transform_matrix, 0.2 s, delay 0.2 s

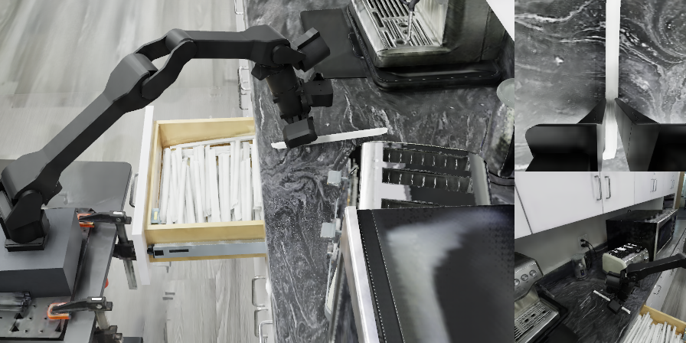R 517 245 19, 35 -1 -94, 1 -100 1, 8. Camera 355 -771 864, 4 74 -68, 100 -6 0
matrix: 0.936 0.009 0.352 0.517 0.013 -1.000 -0.010 0.245 0.352 0.014 -0.936 0.019; gripper: 0.008

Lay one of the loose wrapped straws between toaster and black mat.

gripper: 0.025
